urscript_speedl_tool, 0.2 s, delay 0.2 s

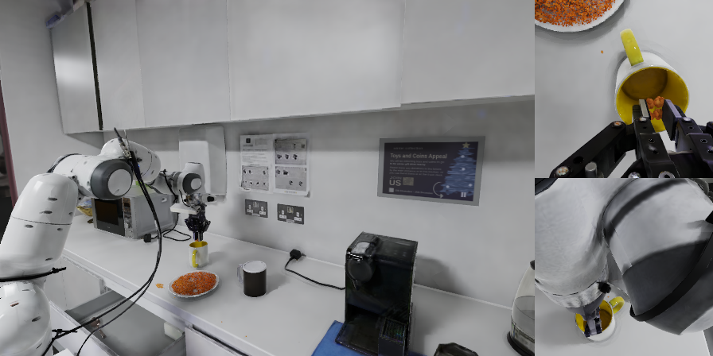R -321 428 1145, 0 100 0, -91 0 41, 20. Camera 552, 0 14 99, 100 2 0

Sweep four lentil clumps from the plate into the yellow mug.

speedl(in_tool([-0.002, 0.002, 0.082, 0.00, 0.00, 0.00]), a=5)
rq_move(254)
